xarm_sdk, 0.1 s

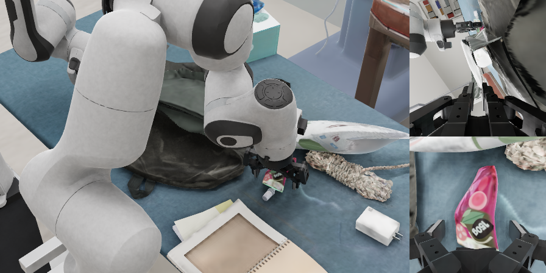R 498 -204 21, 26 11 -96, 38 -92 0, 85. L 443 182 135, 44 -89 -16, 28 30 -91, 11. Camera -249 -767 999, 50 54 -68, 73 -68 0
right.set_servo_cartesian([497.8, -203.6, 20.7, 179.9, -16.2, 22.6])
right.set_gripper_position(848)
left.set_servo_cartesian([443.5, 181.5, 135.3, -100.0, 22.2, -157.6])
left.set_gripper_position(109)

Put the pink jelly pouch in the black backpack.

right.set_servo_cartesian([496.6, -203.4, 22.8, 179.9, -16.3, 22.7])
right.set_gripper_position(808)
left.set_servo_cartesian([443.5, 181.7, 135.2, -100.1, 22.2, -157.7])
left.set_gripper_position(0)
